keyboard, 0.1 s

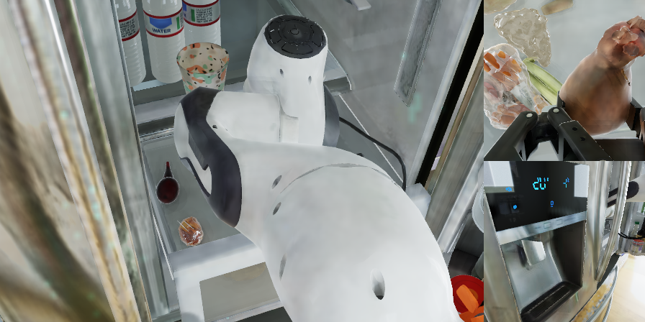R 28 679 628, -9 94 32, -99 -3 -16, 57. Camera 812, 1 74 68, 100 -1 0

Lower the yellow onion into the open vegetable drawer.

> a1 f13 w4 x40
